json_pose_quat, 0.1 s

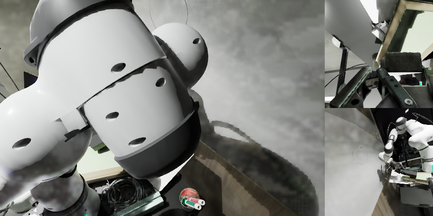R 238 122 145, -63 19 -75, -30 -95 1, 50. Camera 31 -362 757, 50 51 -70, 71 -70 0
{"arm": {"position": [0.238, 0.122, 0.145], "rotation": [0.049, -0.924, 0.146, 0.350], "gripper": 0.050}}

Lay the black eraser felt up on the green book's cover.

{"arm": {"position": [0.226, 0.104, 0.141], "rotation": [0.090, -0.897, 0.112, 0.418], "gripper": 0.010}}
